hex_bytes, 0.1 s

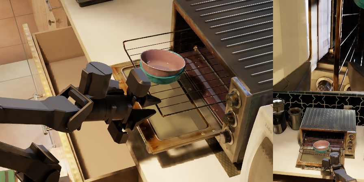R 42 756 793, 84 35 41, 33 -94 12, 30. Camera 902, 0 67 75, 100 0 0

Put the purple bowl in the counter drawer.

80280E7BF7ED8177FFA65
